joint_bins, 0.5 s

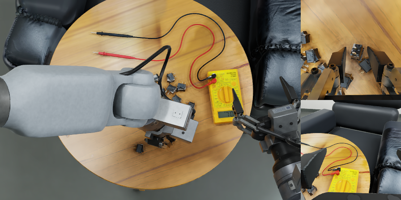R joints -101 75 32 128 12 -13 -2, 418 -211 164, 95 15 -27, 15 -99 -1, 98. L joints -34 -76 103 -98 -54 22 26, 352 -39 17, -11 -26 -96, -91 41 -1, 34. Camera 170 28 1112, 24 -2 -97, -10 -99 0

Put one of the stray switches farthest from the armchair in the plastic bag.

128 128 128 128 128 128 128 255 131 130 125 128 131 130 130 77
